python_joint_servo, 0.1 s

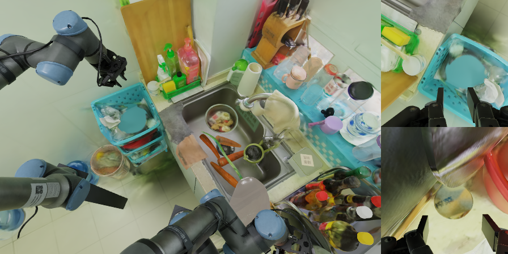R joints -127 -73 -158 -21 64 53, 81 -678 77, -5 -51 -86, -100 9 0, 65. L joints -94 -78 -109 -71 87 100, 445 129 304, 20 -7 -98, -95 25 -21, 30. Camera 26 -315 945, 43 14 -89, 31 -95 0
right.servo_j([-2.224, -1.276, -2.753, -0.373, 1.121, 0.921])
right.gripper.move(0.065)
left.servo_j([-1.640, -1.364, -1.896, -1.244, 1.513, 1.743])
left.gripper.move(0.030)

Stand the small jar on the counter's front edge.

right.servo_j([-2.227, -1.362, -2.775, -0.251, 1.105, 0.912])
right.gripper.move(0.064)
left.gripper.move(0.031)
